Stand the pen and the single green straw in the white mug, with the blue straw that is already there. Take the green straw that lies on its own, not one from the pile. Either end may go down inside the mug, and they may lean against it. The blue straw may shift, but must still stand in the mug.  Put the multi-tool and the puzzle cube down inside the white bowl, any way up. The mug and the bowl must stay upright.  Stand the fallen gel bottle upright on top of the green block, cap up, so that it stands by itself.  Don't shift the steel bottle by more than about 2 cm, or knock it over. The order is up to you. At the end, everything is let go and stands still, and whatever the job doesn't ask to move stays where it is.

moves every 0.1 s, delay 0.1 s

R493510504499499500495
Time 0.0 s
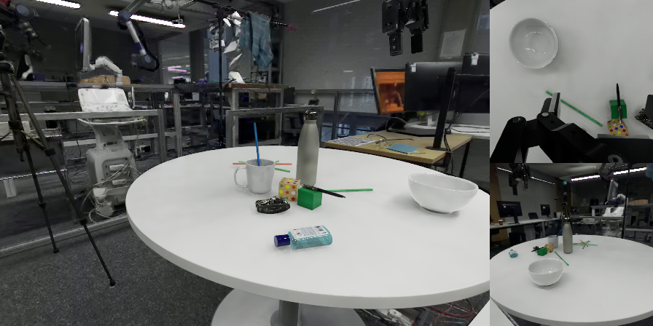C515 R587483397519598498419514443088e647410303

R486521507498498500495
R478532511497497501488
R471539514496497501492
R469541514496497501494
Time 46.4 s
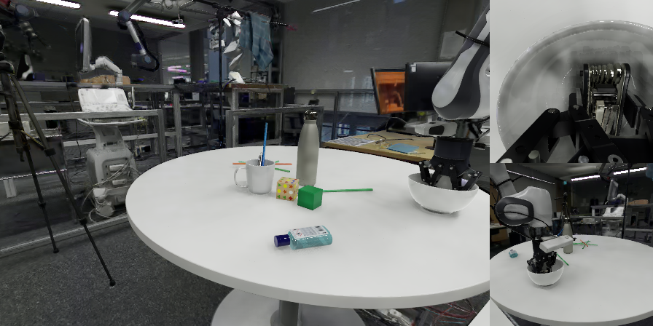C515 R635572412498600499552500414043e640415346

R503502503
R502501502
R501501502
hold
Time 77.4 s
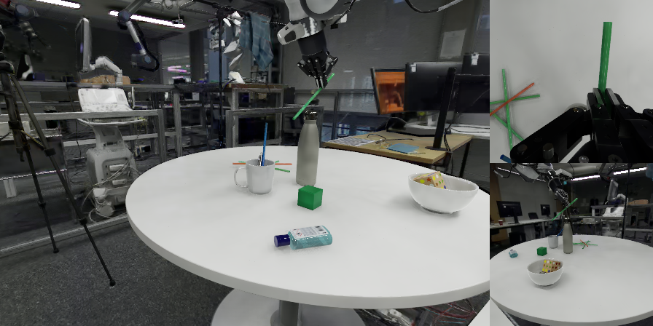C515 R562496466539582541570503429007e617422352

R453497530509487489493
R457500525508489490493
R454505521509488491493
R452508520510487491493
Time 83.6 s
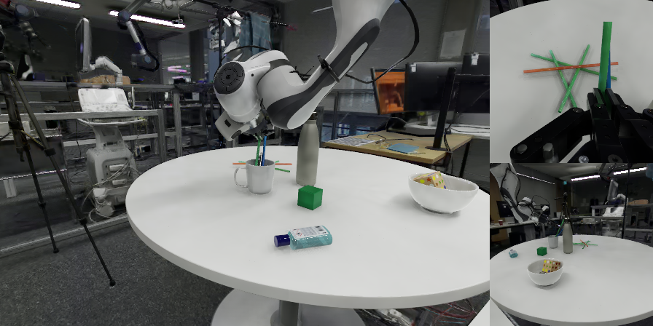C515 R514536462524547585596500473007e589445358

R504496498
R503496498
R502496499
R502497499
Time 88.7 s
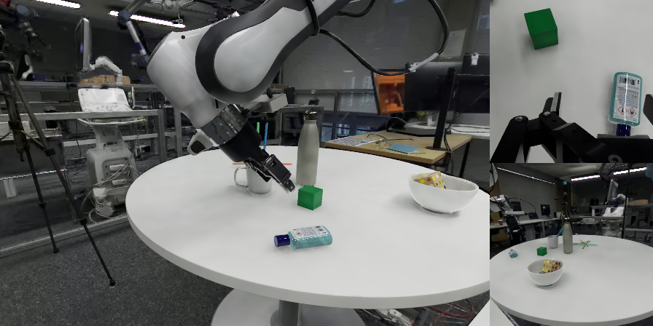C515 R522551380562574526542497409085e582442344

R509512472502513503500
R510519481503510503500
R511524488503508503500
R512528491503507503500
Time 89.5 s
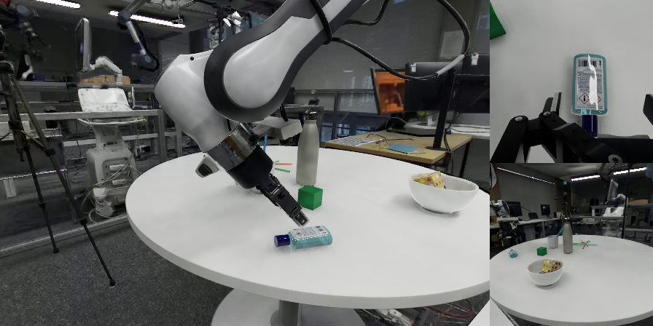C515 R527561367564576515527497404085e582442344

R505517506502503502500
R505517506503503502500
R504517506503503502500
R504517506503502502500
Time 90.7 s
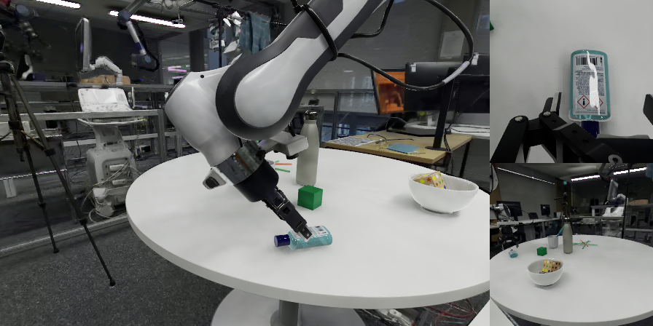C515 R529568367563576514525497403085e582443345

R500505505
R500503504
R500501502
hold
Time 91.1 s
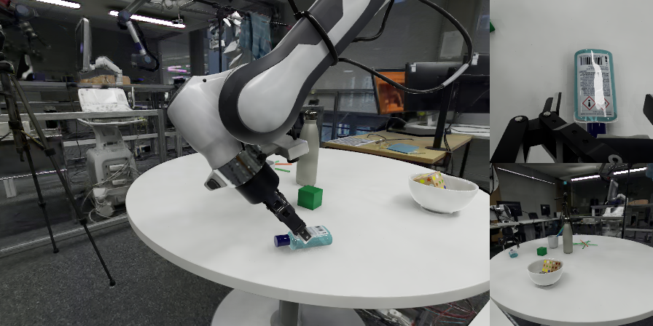C515 R530569368563576515524499403085e582444346

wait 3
R501505501
R504511502
R505515502500500500491
R506517503500500500491
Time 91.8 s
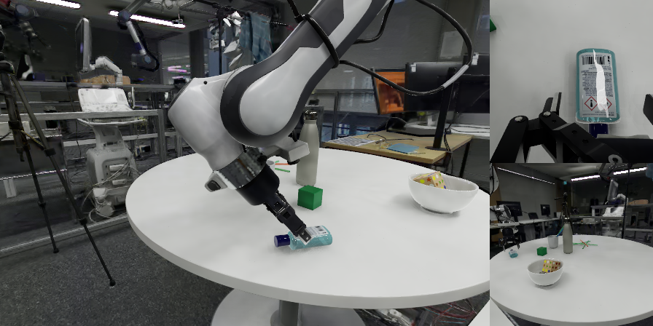C515 R530570369563576516524500403084e582444346

R505513502500500500493
R503509502
R501505501500500500460
R500502501500500500460
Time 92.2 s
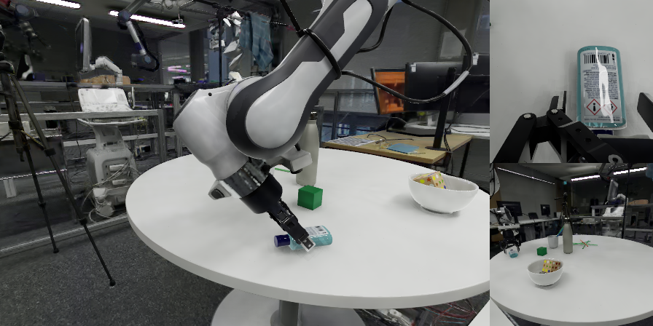C515 R531574369563576516525500403074e581445347

R500501501500501500460
R500501501499501500460
R500501501499501500460
R500501501499501500460
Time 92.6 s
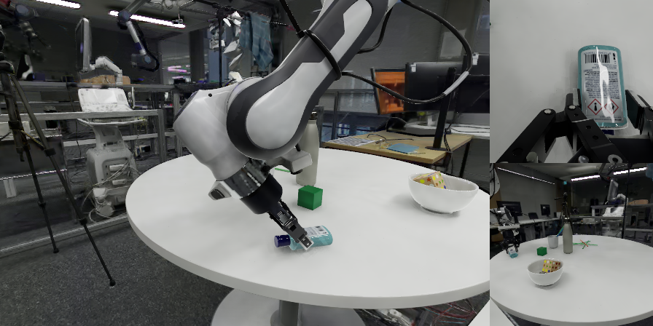C515 R531574369563576516525500403049e581445347

R500501500499500500460
R500501500499500500460
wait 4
R497487498498500504490
R495472498497499507490
R493454501495499515490
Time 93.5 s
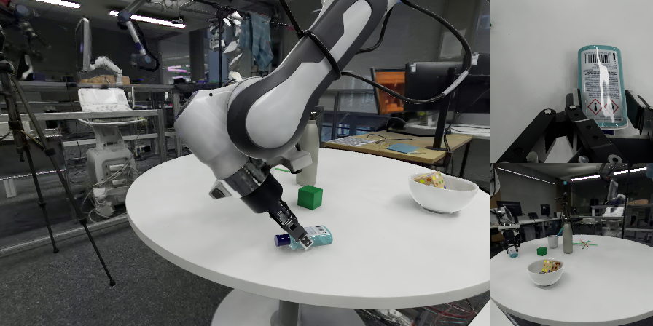C515 R531574370562577515524500403049e582444347

R497436504494498520490
R505433511494497524490
R514437515494497525490
R522451519494496525490
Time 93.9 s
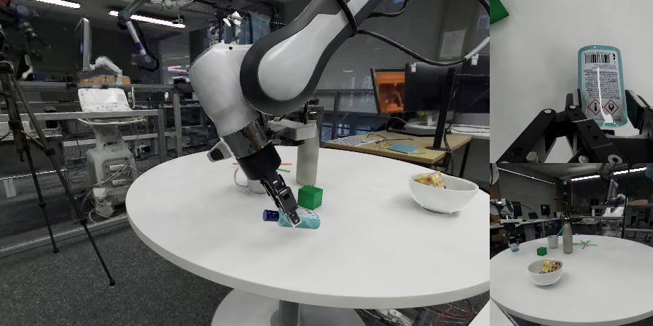C515 R525564372547587510524498403049e590436347

R527463520494496525490
R529474521494496525490
R528480522494497525490
R527483523494497525490
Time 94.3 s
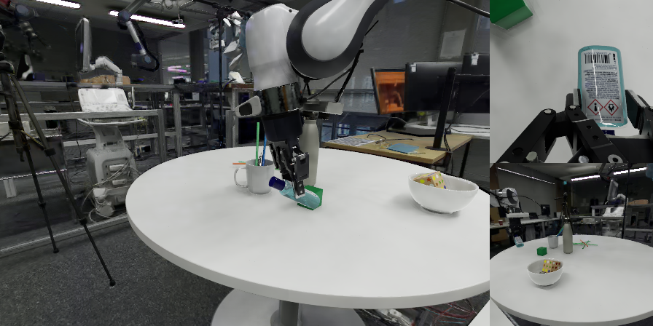C515 R528553382518598503527498404049e608422343

R526484523494496525490
R524484524494496525490
R523484525495496525490
R521484526495496525490
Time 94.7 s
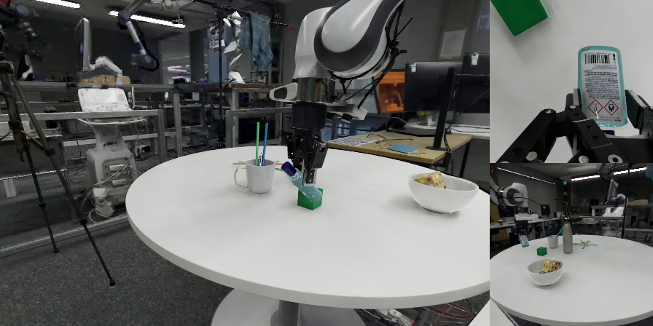C515 R533550391490599494529497404049e618417341

R520484526495496525490
R518484527495495525490
R515484528494495525490
R513484527493495525490
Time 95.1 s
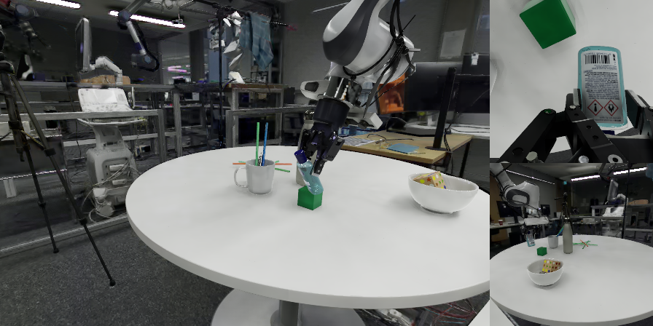C515 R540548402464592487530498405049e623416342

R509484523492494524490
R501486516493495519490
R497487514494495517490
R494488511494495516490
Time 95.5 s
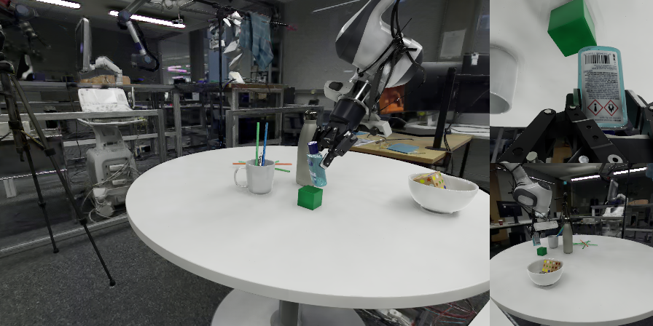C515 R546545411446582482532500405048e628416346

R494488510494495515490
R495489510494495514490
R494489508495496512490
R493490506496496511490
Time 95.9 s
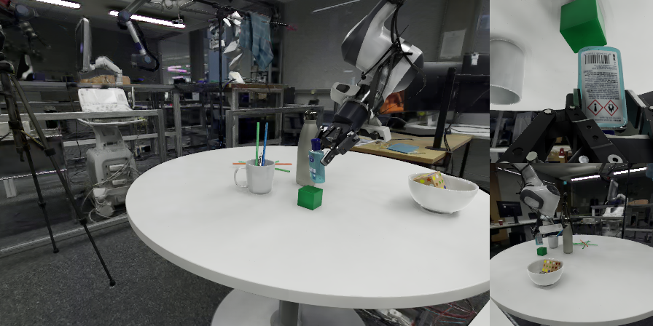C515 R548544415438575478534500406048e630418351

R493489504496496510490
R493489504496496510490
R494488504496497510490
R494489504496497509490
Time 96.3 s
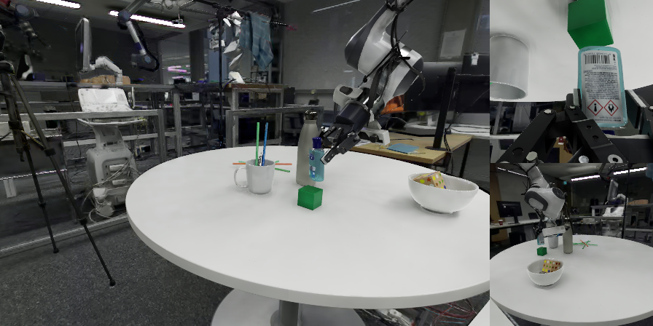C515 R548544418433570475535500406048e631420355

R494490501497497507490
R493490499498497506490
R492490496498497505490
R491489495499497504490
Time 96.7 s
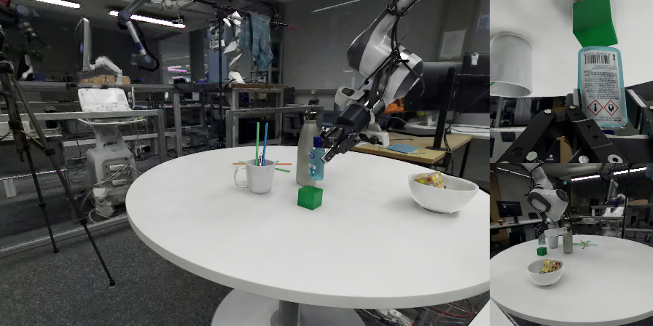C515 R549544419431567474535499406048e632421357

R492489495499497504490
R492489495499497504490
R493491496499498503490
R496494497
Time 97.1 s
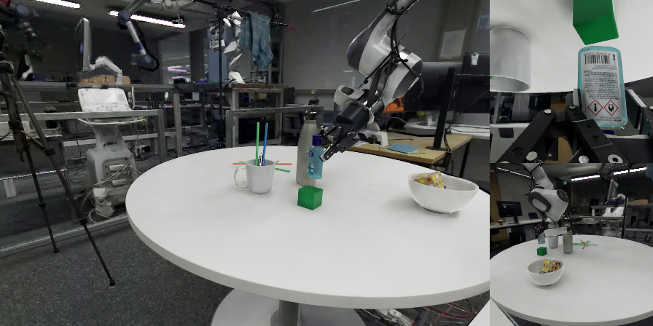C515 R548542419429565472536500407048e632421357

R498497498
hold
hold
hold
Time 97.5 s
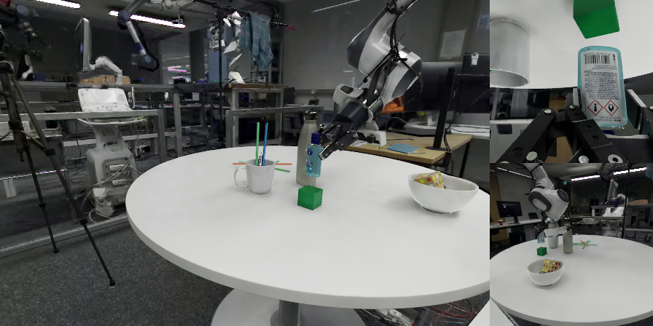C515 R547541418429564471537500407048e632421357

hold
R501508499
R501514499
R501517499
R501520499
R501522500
R500521501
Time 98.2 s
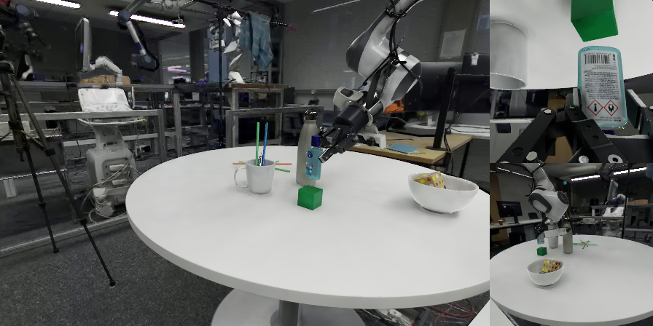C515 R547543418428563470538499407048e632422359

R500520503
R500519504
R500518504
R500518505
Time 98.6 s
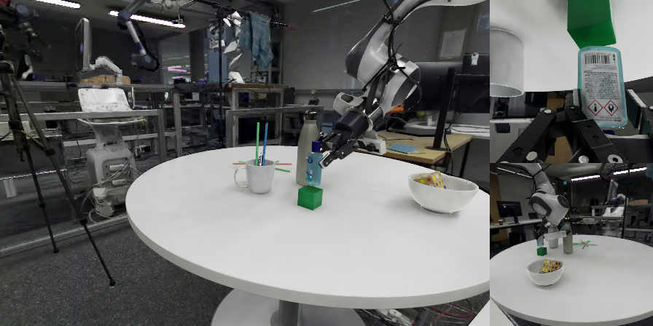C515 R547547417428563470538499407048e632423361

R499516505
R499513505
R499511505
R499509506
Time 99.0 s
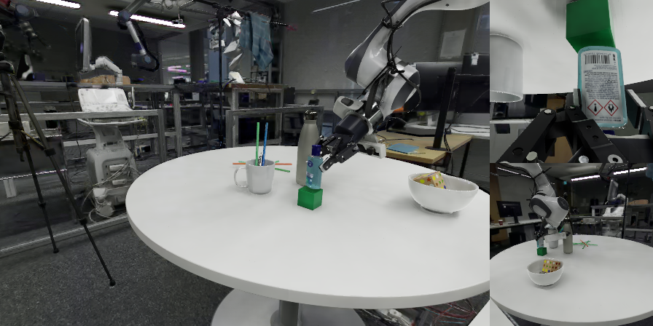C515 R547549417428563470538499407048e632424362

R499508506
R499508506
R499507504
R499505503
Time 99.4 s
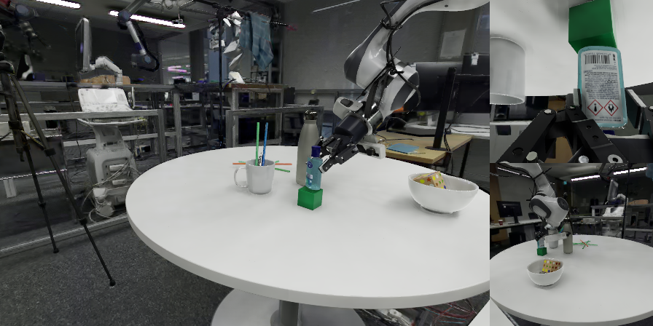C515 R547550417429564471537499407048e632424362

R499503502
hold
hold
hold
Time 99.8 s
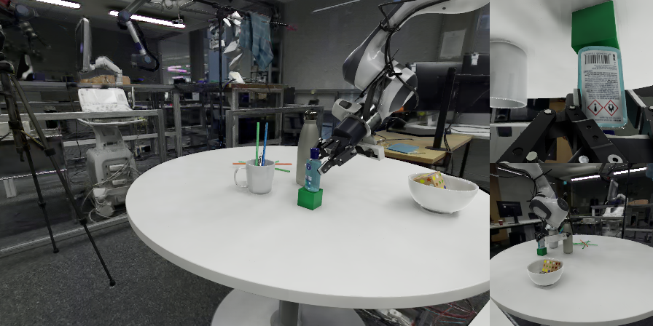C515 R547551418429564472537500407048e631425363

hold
hold
R500500499500499500530
R500500499500499500530
R500500499500499500530
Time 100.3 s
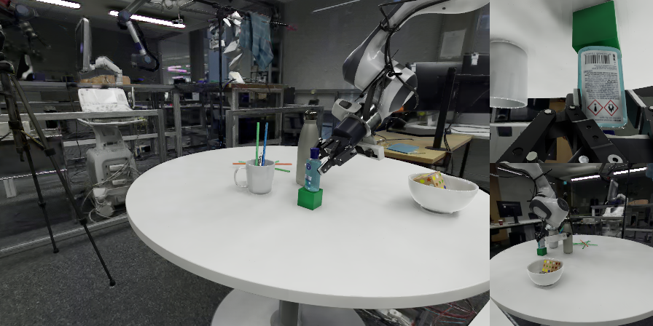C515 R547551418429564472537500407052e631425363

R501500499500500500521
R501500499500500500512
hold
hold
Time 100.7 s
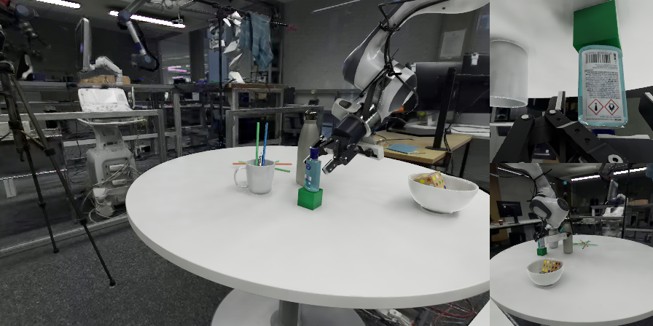C515 R547551418429564472537500407078e631425363

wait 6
R510489502
R519477506
R531459511
R542443514
R543441512
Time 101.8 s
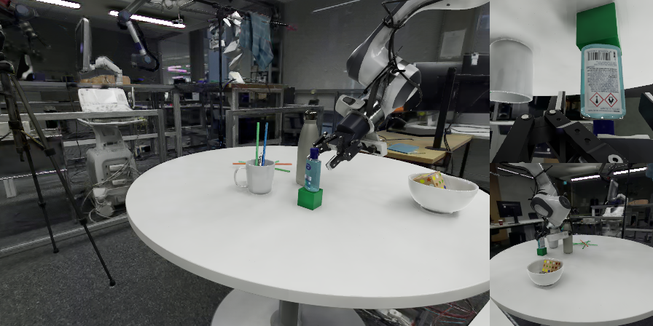C515 R551547421428564473536501407078e633423361

R539445509
R525463502498499498500
R513479496497499498500
R506491493497499498500
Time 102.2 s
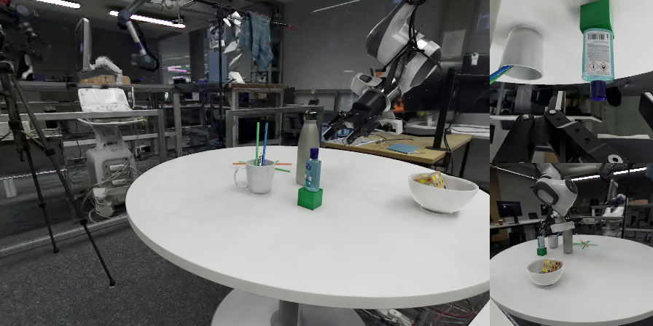C515 R561533426428564474536503407078e636418353

R503496493497499498500
R504497493497499498500
R504497494497499498500
R503497495498499498500
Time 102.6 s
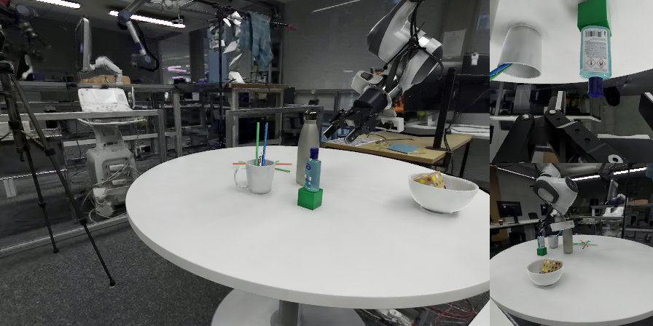C515 R561532425428564473537502407078e636418352

R502496498
R502496499
R501497500
R500498500
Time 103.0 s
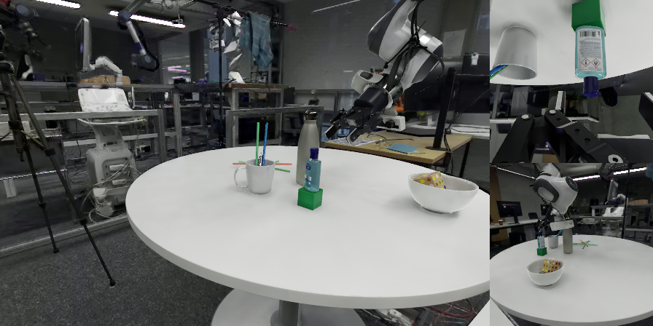C515 R562531424429565471537500407078e636418352

hold
hold
hold
hold
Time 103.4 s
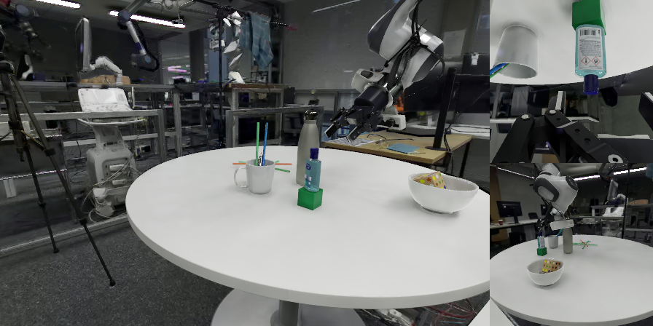C515 R562531424429565471537500407078e636417351

hold
hold
hold
hold
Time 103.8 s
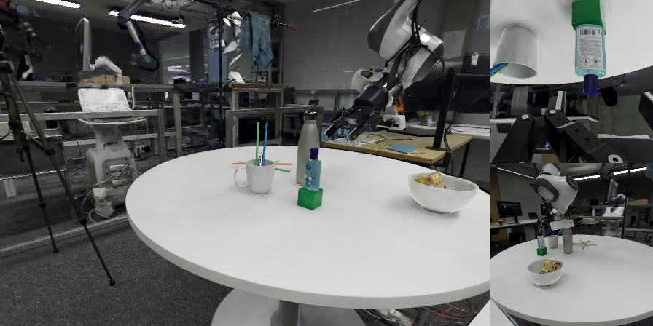C515 R562531424429565471538500407078e636417351

hold
hold
hold
hold
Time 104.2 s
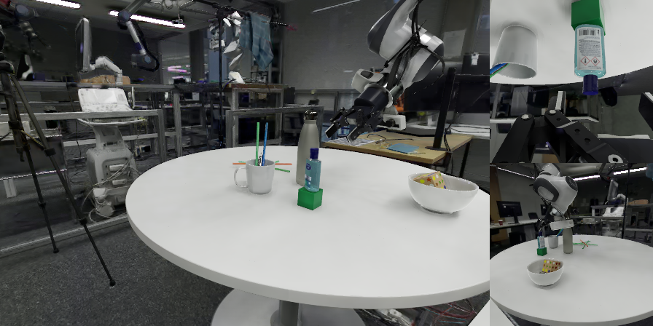C515 R562531424429565471538500407078e636417351

hold
hold
hold
hold
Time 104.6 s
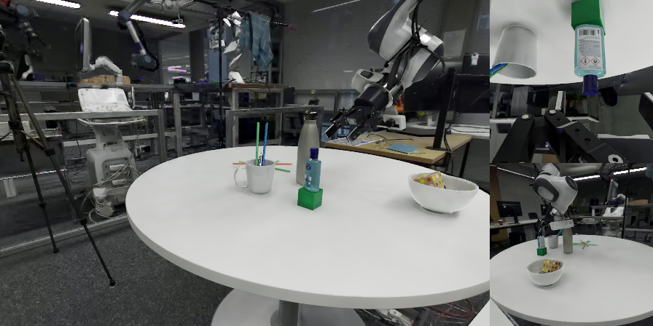C515 R562531424429565471538500407078e636417351

done
